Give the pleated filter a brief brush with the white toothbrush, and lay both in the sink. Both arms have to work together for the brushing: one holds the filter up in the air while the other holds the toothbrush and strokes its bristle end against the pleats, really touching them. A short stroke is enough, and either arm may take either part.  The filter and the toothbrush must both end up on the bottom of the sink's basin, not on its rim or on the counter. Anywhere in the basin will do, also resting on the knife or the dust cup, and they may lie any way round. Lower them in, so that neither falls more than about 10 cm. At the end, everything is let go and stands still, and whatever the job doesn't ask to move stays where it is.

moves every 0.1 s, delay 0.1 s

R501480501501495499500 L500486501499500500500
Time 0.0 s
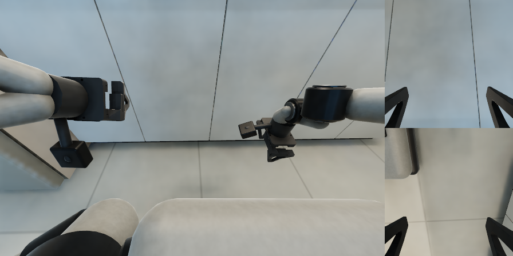C546 R562603323501600505500495600089e614516261 L453549315500563577400498501089e414561226

R504461503503491497500 L499472503498499500500
R507448506505489496500 L501464505497500500500
R507448506505488496500 L503467505497500500500
R507449505505488496500e491472468 L502466505497500500500
R507450504505489496500e491467472 L502465504497500500500
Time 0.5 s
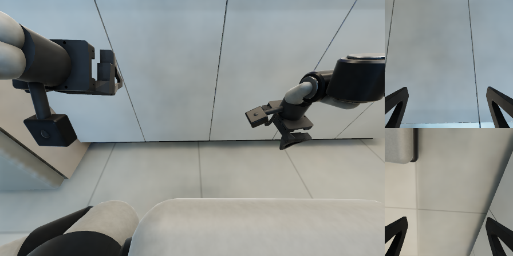C546 R562581323505599509479492597089e613506252 L453535316499567574400498501089e411551234

R507447505505490496500 L502464505
R507445505505489496500 L502462505497499500500
R507443505504489496500 L501460506500500498500
R506462504503494498500 L500472502497499500500
R506463504503494498500 L500472502498499500500
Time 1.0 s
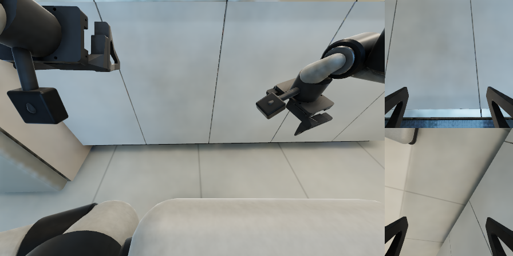C546 R564569324508598516461488591089e610502243 L454530318501568573400499502089e410548240

R505474502502496498500e495465496 L499479501496498501500
R506465503503494498500e494463492 L499474502496498501500
R505451506504491497500 L501470504498500499500
R502457508505493498500 L499474502496499501500
R506462504503494497500 L500472503498499500500
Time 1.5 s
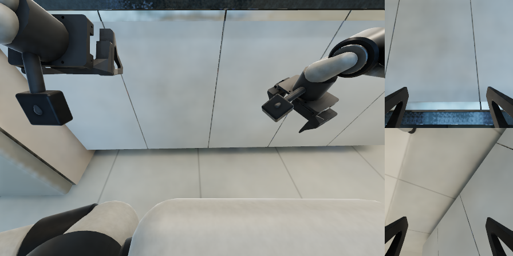C546 R565566325509597521449486585089e609500239 L454533319501571570400500502089e410548240

R505477501500496499500 L499478501497498501500
R505466503502494498500 L499472501497499501500
R507454504503492497500 L501468504499500500500
R505465503503494498500e496466492 L499473502497499501500
R507461505504494498500e495465491 L500471503498499500500
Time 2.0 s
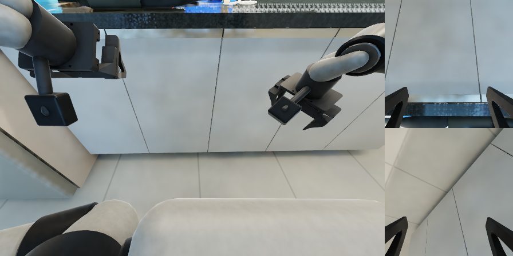C546 R566566325510597524440487579089e609500237 L455535320501573568400500502089e410548241

R503472503502495498500 L499478502497498501500
R502459506504493497500 L499472502497498501500
R503452505504490497500 L500468504499500500500
R504465503502493498500 L499473502498499501500
R507461505504495498500 L500470501497499501500
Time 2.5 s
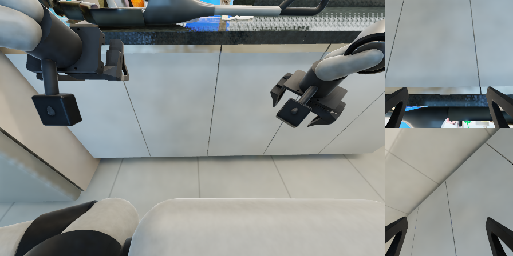C546 R567563325511595528429488569089e608499234 L455537321502575566400500502089e409547242

R505454503503491498500 L500466504499499499500
R505465503503494499500 L499472502497498501500
R507460506504494498500 L499471503499499501500
R504474502501496499500 L499479501497499502500
R504465502502494498500 L499472501497499501500
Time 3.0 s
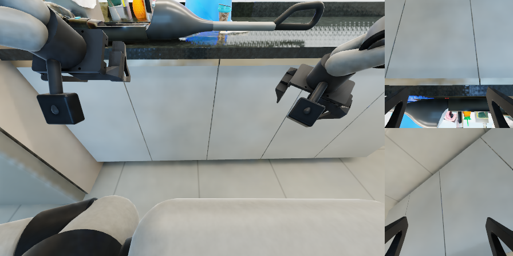C546 R568561325510594532420488559089e608499232 L455539322502577564400501502089e409547243

R505453504504491498500 L500468504498499500500
R505465502502493499500 L499473502498499501500
R507461505503494498500 L500470502497499502500
R505455503503491497500 L501467504498499500500
R505465503503494498500 L499472502497498501500
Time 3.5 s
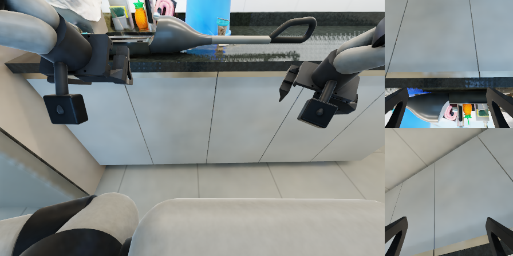C546 R569558325509593535412491546089e608499231 L455541324502580561400501502089e409546244

R505461504504494499500 L499470501497498502500
R505454502502491498500 L501468504498500500500
R504465502502494498500 L499473502497499502500
R505461505503494498500 L500472503498499501500
R503475501501495499500 L498478501497498501500
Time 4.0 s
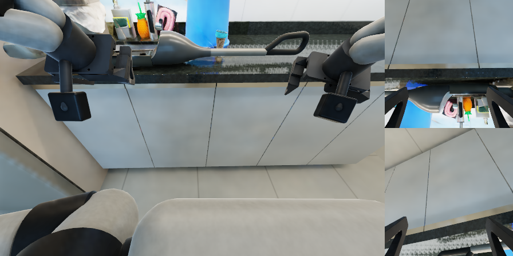C546 R571555327508591541407493535089e608499230 L456543325502581558400501502089e409545245

R503466501502493499500 L498472501497498501500
R505454502503491498500 L500467504499499500500
R504466501502494499500 L499473502498499501500
R506462504503495498500 L499471502497499502500
R505455502502491498500 L500467505498499500500
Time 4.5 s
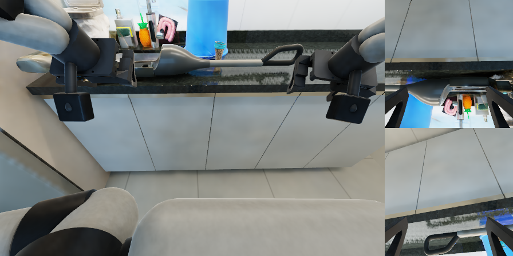C546 R571553327506589545403495523089e608499229 L456545326502584555400502502089e408544246

R503466501502493499500 L499472502498499502500
R506462504503494498500 L499470501497499502500
R504456501502490497500 L500467504498499500500
R502465501502493499500 L499471502498498501500
R505463504502494499500 L499470502497498502500
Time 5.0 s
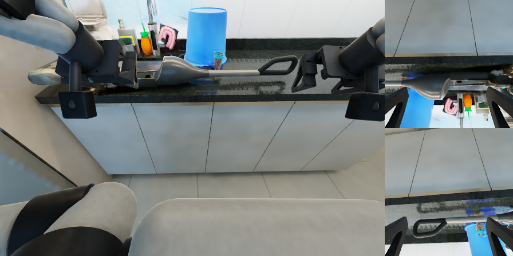C546 R573547328503587550400498508089e608499228 L457545327502585553400502501089e408543248

R504456501501491498500 L500467504498499500500
R503466501501493498500 L498471502498499502500
R503483503 L498484500
R501496500 L498493500
R499498499 L499497500
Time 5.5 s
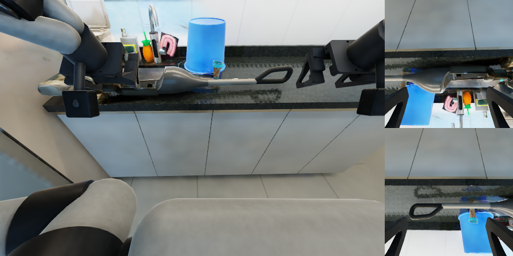C546 R574547328501586550400501500089e608499229 L457547328502586550400501502089e408543249

L498499500
hold
hold
hold
hold
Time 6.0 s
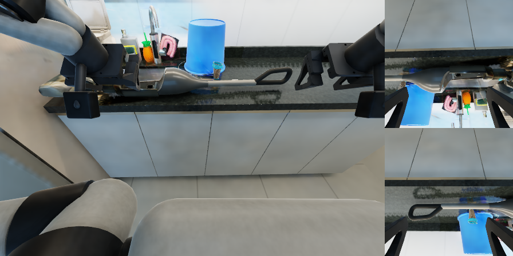C546 R574547328500586550400500500089e608498229 L457548328501587550400501501089e408542249

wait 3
B505498499
B510497499
B514495500
B517494500
B518493500
B518493500
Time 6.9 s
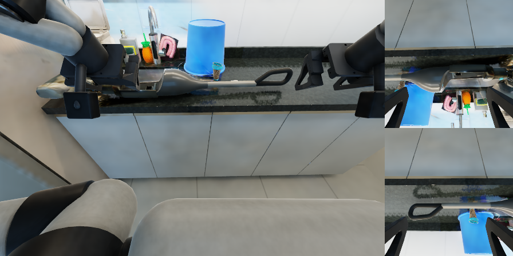C546 R574547328500586550400500500089e608499229 L456548328501587550400500501089e408542249

B518493500
B518493500
B518493500
B518493500
B518493500
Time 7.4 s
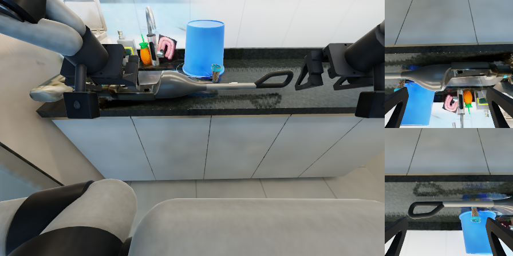C546 R574547328500586550400500500089e608499229 L456548328501587550400500501089e408542249

B518493500
B518493500
B518492500
B518492500
B518492500
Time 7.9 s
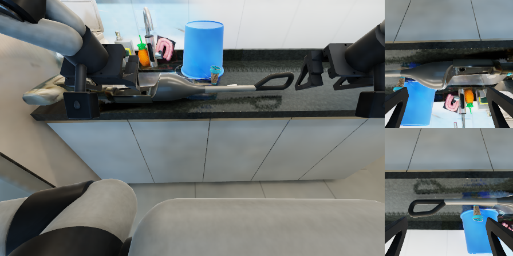C546 R574547328500586550400500500089e608499229 L456548328501587550400500501089e408542249

B518493500
B518493500
B518493500
B518493500
B519493500
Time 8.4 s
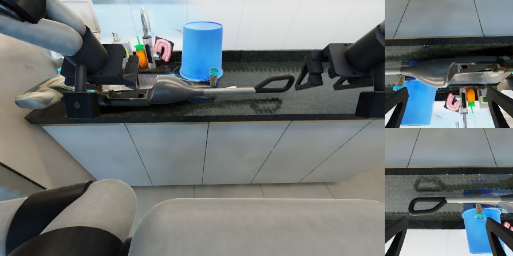C546 R574547328500586550400500500089e608499229 L456548328501587550400500501089e408542249

B519493500
B519493500
B518493500
B518493500
B518493500
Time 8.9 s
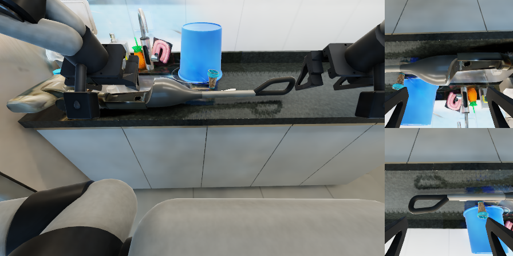C546 R574547328500586550400500500089e608499229 L456548328501587550400500501089e408542249

B518493500
B518492500
B518492500
B518492500
B518493500
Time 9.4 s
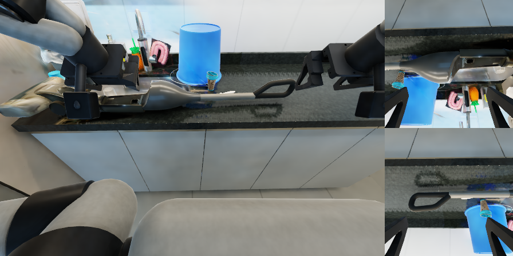C546 R574547328500586550400500500089e608499229 L456548328501587550400500501089e408542249

B518493500
B518493500
B518493500
B518493500
B518493500
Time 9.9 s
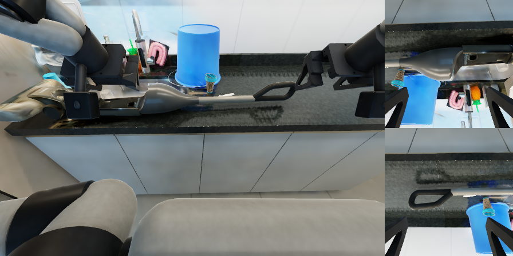C546 R574547328500586550400500500089e608499229 L456548328501587550400500501089e408542249

B518493500
B518493500
B518493500
B518493500
B518493500
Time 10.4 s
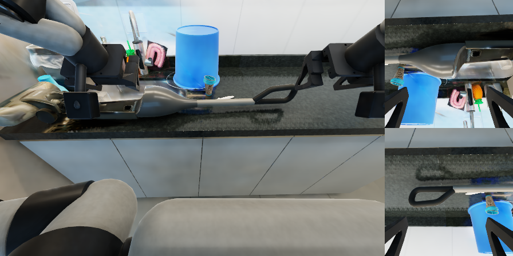C546 R574547328500586550400500500089e608499229 L456548328501587550400500501089e408542249

B518493500
B518493500
B518492500
B518492500
B518492500
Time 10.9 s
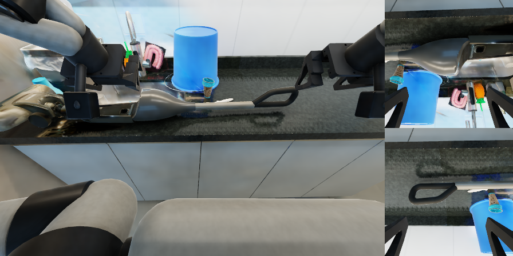C546 R574547328500586550400500500089e608499229 L456548328501587550400500501089e408542249

B518493500
B518493500
B518493500
B518493500
B518493500
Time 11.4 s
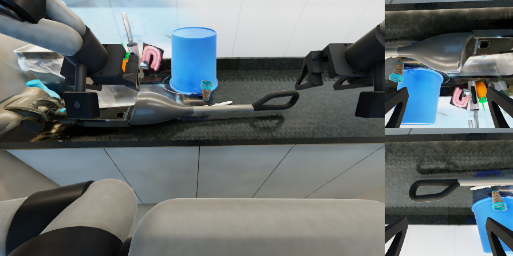C546 R574547328500586550400500500089e608499229 L456548328501587550400500501089e408542249

B518493500
B518493500
B518493500
B518493500
B519493500
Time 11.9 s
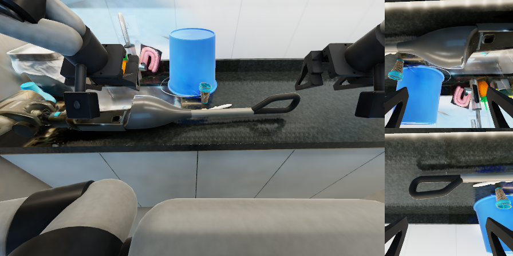C546 R574547328500586550400500500089e608499229 L456548328501587550400500501089e408542249

B519493500
B519492500
B518492500
B518492500
B518493500
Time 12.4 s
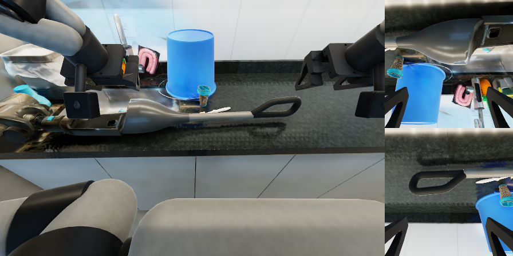C546 R574547328500586550400500500089e608499229 L456548328501587550400500501089e408542249

B518493499
B518493499
B518493500
B518493500
B518493500
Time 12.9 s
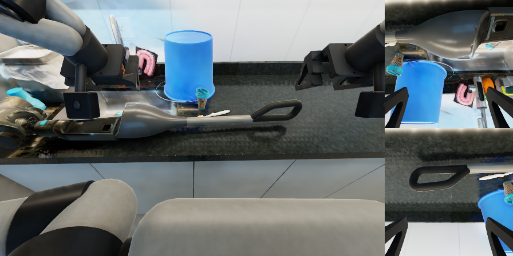C546 R574547328500586550400500500089e608499229 L456548328501587550400500501089e408542249

B518493500
B518493500
B518493500
B518493500
B518493500
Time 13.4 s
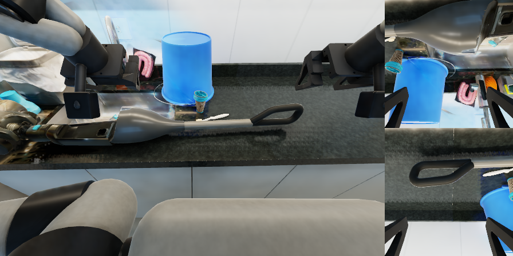C546 R574547328500586550400500500089e608499229 L456548328501587550400500501089e408542249

B518493500
B518493500
B518492500
B518492500
B518492500
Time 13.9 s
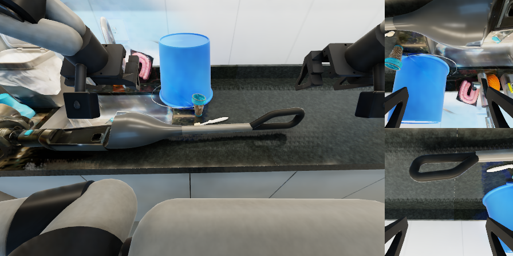C546 R574547328500586550400500500089e608499229 L456548328501587550400500501089e408542249

B518493500
B518493500
B518493500
B518493500
B518493500
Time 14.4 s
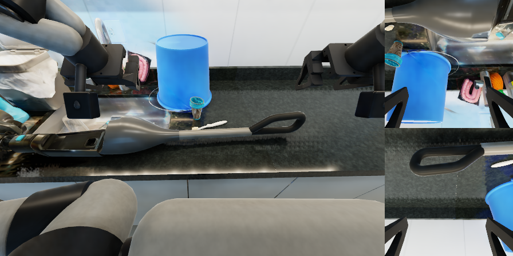C546 R574547328500586550400500500089e608499229 L456548328501587550400500501089e408542249

B518493500
B518493500
B518493500
B518493500
B518493500
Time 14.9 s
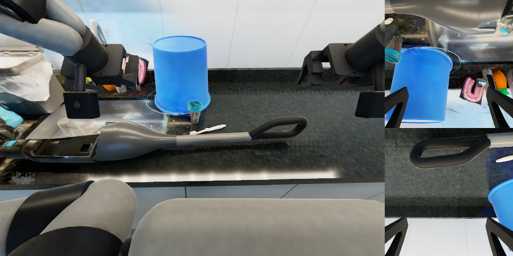C546 R574547328500586550400500500089e608499228 L456548328501587550400500501089e408542248

B514494500
B509496500
B505497500
hold
hold
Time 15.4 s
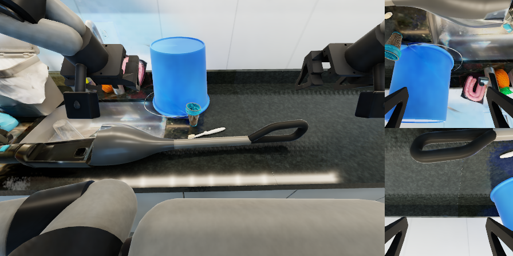C546 R574547328500586550400500500089e608498229 L456548328501587550400500501089e408541250

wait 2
R499502502499505501500 L510504508497496499500
R498504504497510502500 L520508515495493498500
R496506504494512503500 L529512519493493499500
R494506505494511502500 L531512519492493500500
R497505505495510502500 L527511517493493500500
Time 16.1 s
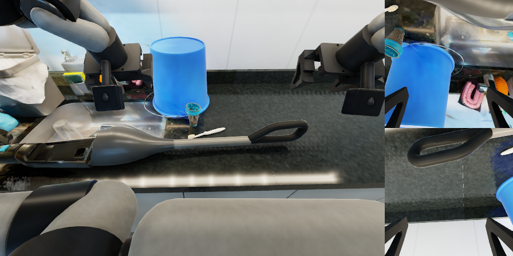C546 R572549330505589546401498515089e608498232 L465552334498590543401503488089e410534255

R497505504495510502500 L526510517494493500500
R498505505495512502500 L527510520494492499500
R497505505495511502500 L527510520493492499500
R496506504495510502500 L528511520493493499500e521461526
R496506504495511502500 L530512520493492499500e525460527
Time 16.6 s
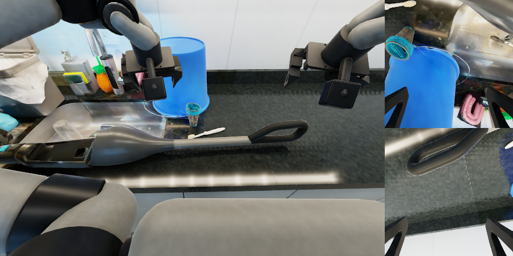C546 R571551333509592538406495533089e607497237 L477559344495595530404504473089e416521268

R496506504495511502500 L529507519494493500500
R496506504495511502500 L529508518495494499500
R497506505494511503500 L526517518495493499500
R496506504494510503500 L525521515495494500500
R496505504495511502500 L522526514495495500500e526490523
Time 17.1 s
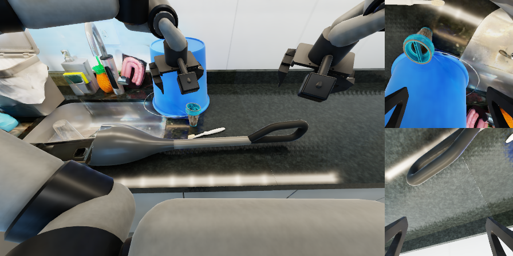C546 R569554335511595528414495551089e607497243 L490565352493597521408502461089e428510279

R496505504495511502500 L520528513495496499500e523495522
R496505504495510502500 L517526511496496499500
R498504502497506501500 L512517507498498500500
R497502502497505501500 L509514506498498500500
R498503502496506501500 L509512507
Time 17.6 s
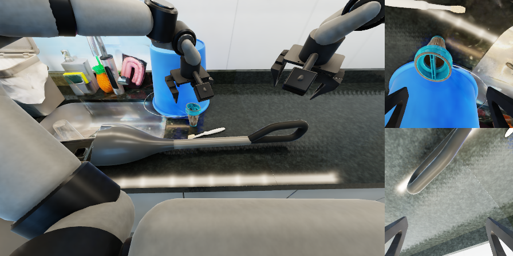C546 R568555337512597521423496564089e606496248 L497575357492598516410500456089e436510288

R497503502496506501500 L509513507498498499500
R497502501497505501500 L508512505e505510510
R498502501498505501500 L506509505499498499500e504510508
R499502501498504501500 L505508503
R499501500498503501500 L504506503
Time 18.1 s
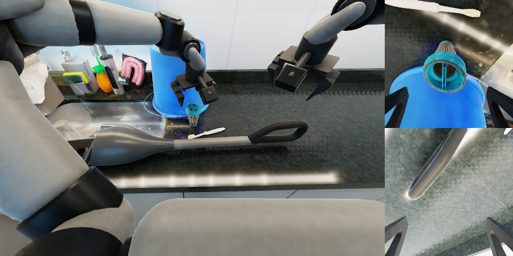C546 R567557338512598517429497570089e605496251 L500581359494599513412501453089e438512291

L503502503
R498501501498504501500 L502500503
R498503503496507502500 L501499503
R497504503495508502500 L501499503
R497504502496507501500 L501499502
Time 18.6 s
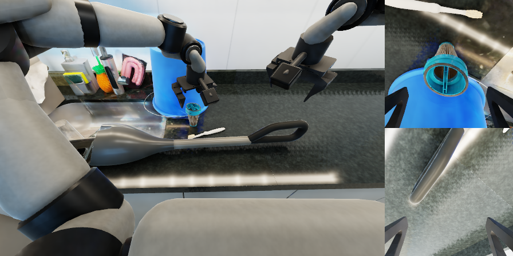C546 R567558339512599511436499577089e605496253 L500582359494599512412500453089e439513292

R497500501498503501500 L501499502
R498499500e496495501 L501499502
Re496495499
R498498500
R497497500
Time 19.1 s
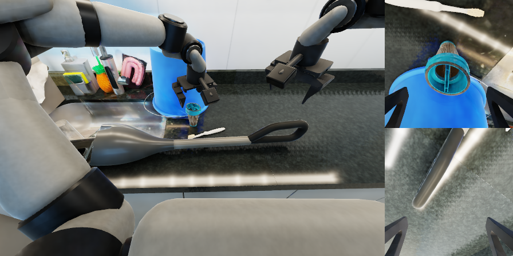C546 R567559339512599508439501579089e603496255 L501582360494599513412500453089e439513292

R498498500
hold
hold
hold
hold
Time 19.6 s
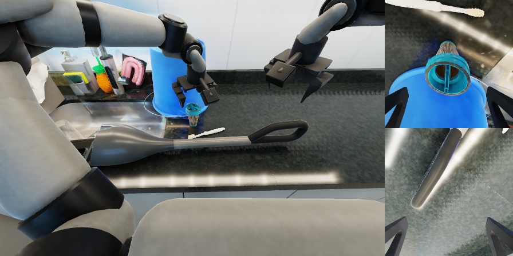C546 R566559339511599509438500579089e603496255 L501582360494599513412500453089e439513292

hold
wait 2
L501507499
L502515497
L501523497
L499526498
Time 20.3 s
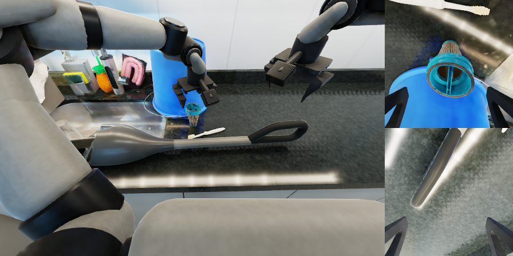C546 R566558339511599509438500579089e603495255 L501585360494599515412502453089e440514293

L498524499
L499519499
L500511499
L500507498
Re496495498 L499503499499499500460
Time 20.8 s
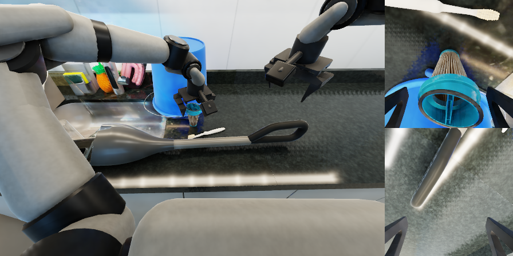C546 R566558339511599509438500579089e603495255 L501593361494599514412501453089e440517295

Re496495498 L499502499499499500460
R500498501 L499502498499500501460
L500502497499500501460
L500502497499500501460
L500501499499500500460
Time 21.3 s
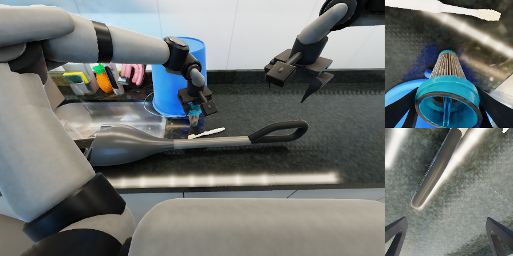C546 R566559339511599508438500579089e602495255 L501593361494599514412501453060e440517295

L500490499
L499481497
L498468496
L497458499502499498490
L499462501503499498490
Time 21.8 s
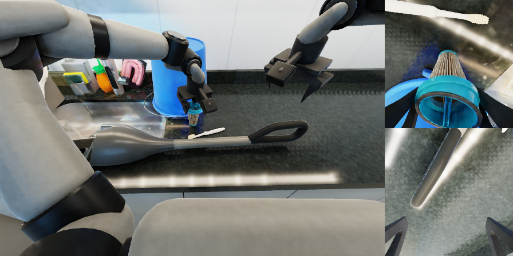C546 R566559339511599509438500579089e602494255 L500586359494599511412500452060e438515292

R491502501500502500460 L491467498504498495490
R483504502500504501460 L483468494505497491490
R480505502499503501460 L481467495505496490490
R473507502498503502473 L479472497507495489490
R465510503498505503488 L477481494507495488490
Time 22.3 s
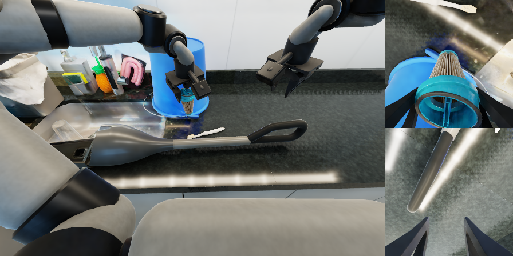C546 R561560341510599508444499583031e600494259 L493574357504598518416513448060e428516283

R467510502498504502500 L478487495506496489490
R467511502498504502500 L478486498507495489490
R465510504499505503500 L478488495507495489490
R462510504498505503500 L477489494506495489490
R462511503498505503500e481500525 L476488496506495489490
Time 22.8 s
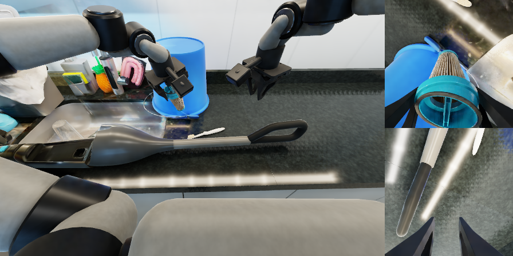C546 R544565343507600505452499588027e594494270 L482569354519594528424532444060e416525270

R462511504498506503500 L476488495507495488490
R465510505498506502500 L477489494507495489490
R466514504498505502500 L476489494506495489490
R465518503498505503500 L476488494507495489490
R468519503498505503500 L476489494507495489490
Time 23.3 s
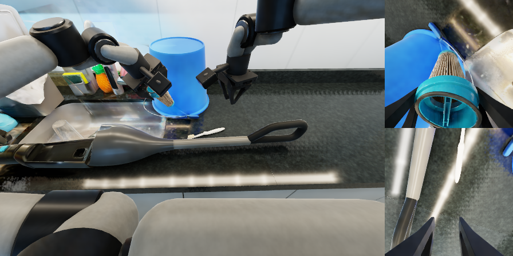C546 R527571346503600502461499592027e585496281 L471565352533586539437551442060e409539257

R473525502498504502500 L476490494507495489490
R478527501499503501500 L478490494506496489490
R483526499 L480490495505496491490
R487519499498501501500 L485492496504497493490
R493517500 L487492497505497494490
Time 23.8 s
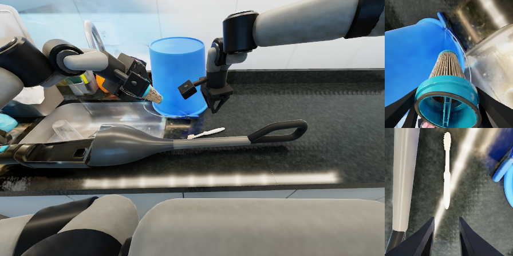C546 R516581347501600502464499593027e578502290 L462562349542577548449564443060e408549246

R496516500 L488493497504497495490
R498514498 L489493497503498495490
R498512498 L492493498503499496490
R499509500 L493494498503499497490
R499508500 L493494499502498497490
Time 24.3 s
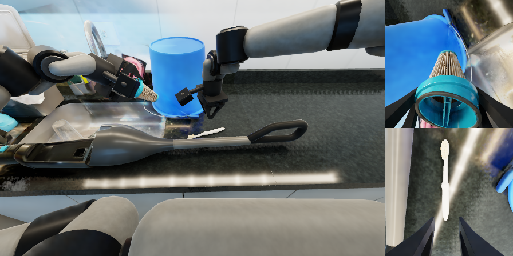C546 R514587347500600500465500594027e577505293 L459561348546573552454569444059e408554242

R500508500 L493494499502498497490
R500508500 L493493499503498497490e501511496
R500508500 L492493499503498497490e501512496
R500506501 L496489499504499498490
R501503500 L498487500503500500490
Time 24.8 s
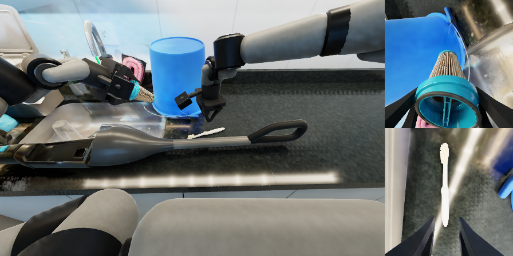C546 R513590347500600500465500594027e576506294 L456561348548569554459572444059e408557240

R501501500 L499495499
R501501500 L499495500
L499495500
L499495499
L499497499
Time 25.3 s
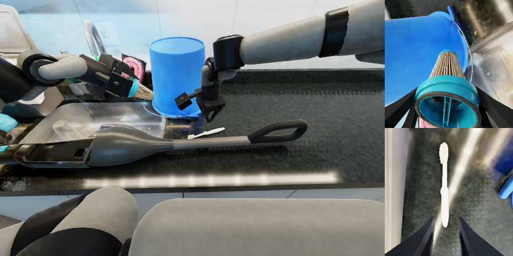C546 R514590347500600500465500594027e576507294 L456560348548569554459572444059e408557240

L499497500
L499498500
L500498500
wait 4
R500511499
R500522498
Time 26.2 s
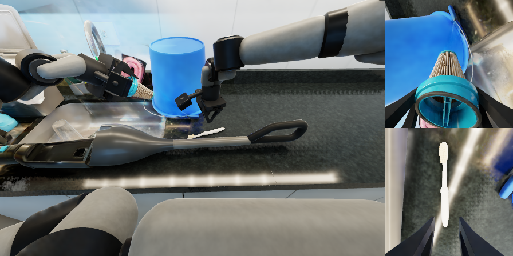C546 R514591347500600501466499594027e576508295 L456560348548569555459572444059e408557240

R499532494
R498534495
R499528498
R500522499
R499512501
